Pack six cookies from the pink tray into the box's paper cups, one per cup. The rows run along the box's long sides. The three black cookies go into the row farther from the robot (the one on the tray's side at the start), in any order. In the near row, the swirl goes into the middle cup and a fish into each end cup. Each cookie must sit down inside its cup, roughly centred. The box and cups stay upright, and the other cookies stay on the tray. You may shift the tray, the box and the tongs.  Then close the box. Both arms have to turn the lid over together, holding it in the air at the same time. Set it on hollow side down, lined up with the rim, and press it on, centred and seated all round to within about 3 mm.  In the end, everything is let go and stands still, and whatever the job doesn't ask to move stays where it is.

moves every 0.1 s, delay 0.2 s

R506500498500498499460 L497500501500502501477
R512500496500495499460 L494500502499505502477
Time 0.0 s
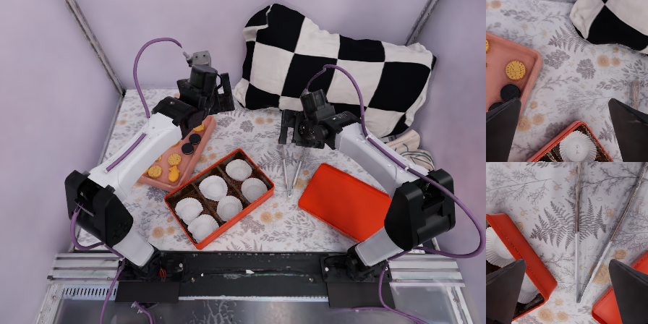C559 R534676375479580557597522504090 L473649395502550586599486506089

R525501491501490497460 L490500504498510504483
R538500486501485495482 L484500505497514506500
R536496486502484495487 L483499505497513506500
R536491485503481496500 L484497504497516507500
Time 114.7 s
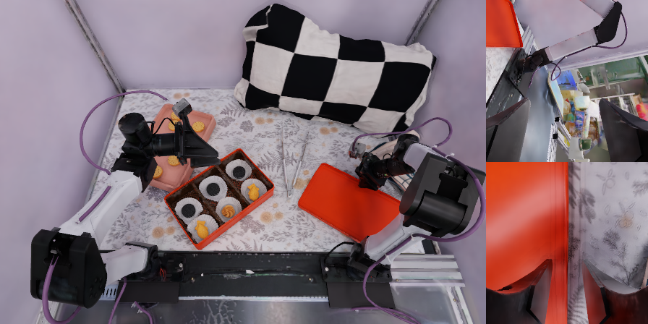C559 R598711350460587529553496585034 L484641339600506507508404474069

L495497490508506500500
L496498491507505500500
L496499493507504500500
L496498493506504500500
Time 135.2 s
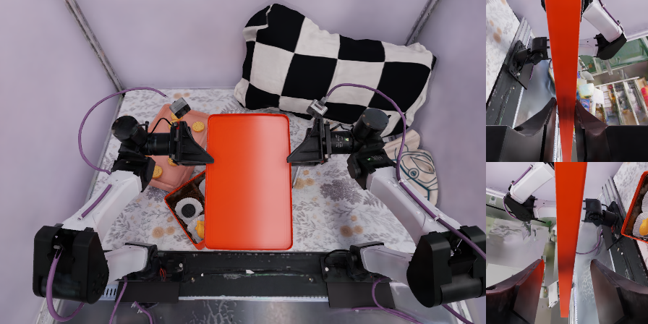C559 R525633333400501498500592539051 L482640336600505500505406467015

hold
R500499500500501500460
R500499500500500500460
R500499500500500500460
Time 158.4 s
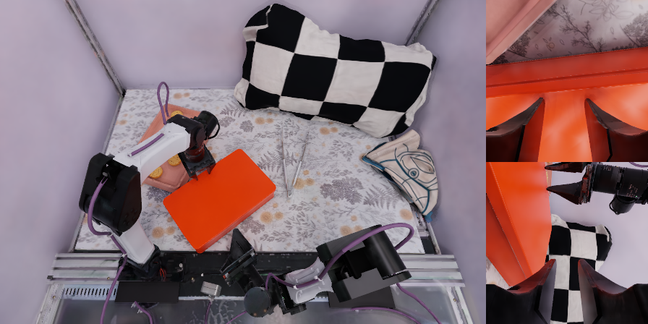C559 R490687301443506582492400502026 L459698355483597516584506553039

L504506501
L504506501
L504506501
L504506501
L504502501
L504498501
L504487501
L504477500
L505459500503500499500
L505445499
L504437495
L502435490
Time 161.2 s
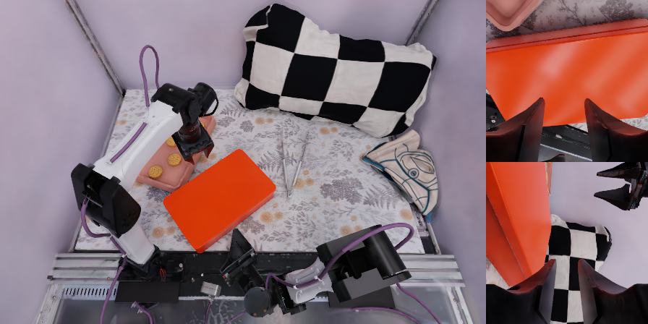C559 R490687300443506582492400502026 L461670354484597519585503553039

hold
hold
hold
hold
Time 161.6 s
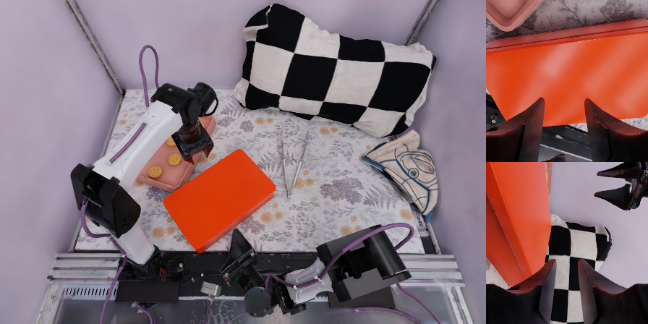C559 R490687300443506582492400502026 L461670354484597519585504553039

hold
hold
hold
hold
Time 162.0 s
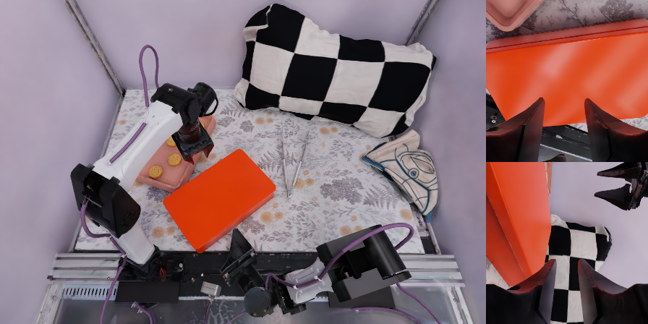C559 R490687300443506582492400502026 L461670354484597519585504553039

hold
hold
hold
hold
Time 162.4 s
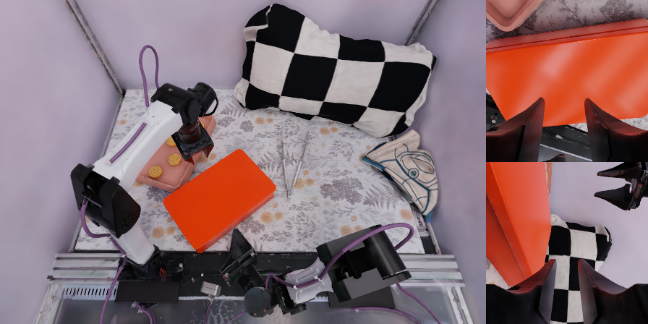C559 R490687300443506582492400502026 L461670354484597519585504553039

done
